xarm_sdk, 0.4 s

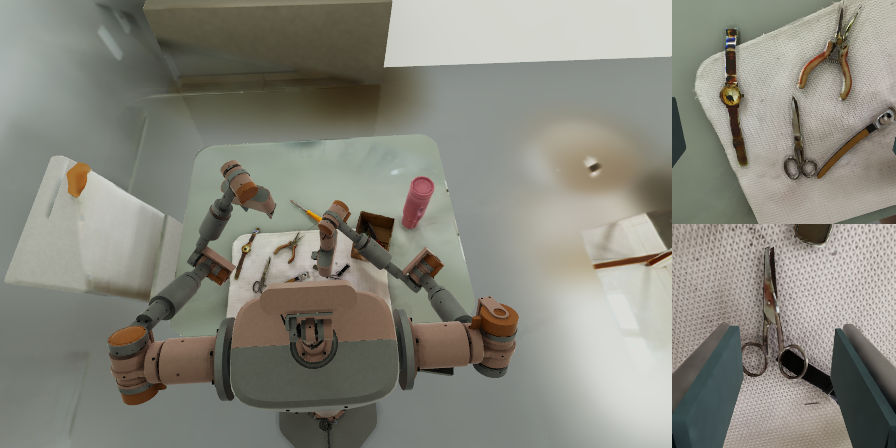R 370 -37 76, 0 -1 -100, 97 -23 0, 32. L 489 180 282, 16 -6 -98, -37 -93 0, 78. Camera -151 -30 1334, 48 -3 -88, -6 -100 0
right.set_servo_cartesian([369.9, -37.4, 75.7, -180.0, 0.3, 76.9])
right.set_gripper_position(351)
left.set_servo_cartesian([488.8, 180.2, 282.2, -179.7, -10.1, -21.5])
left.set_gripper_position(850)

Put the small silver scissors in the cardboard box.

right.set_servo_cartesian([364.0, -38.5, 63.1, -180.2, 0.2, 76.8])
right.set_gripper_position(353)
left.set_servo_cartesian([488.7, 180.2, 282.4, -179.7, -10.1, -21.5])
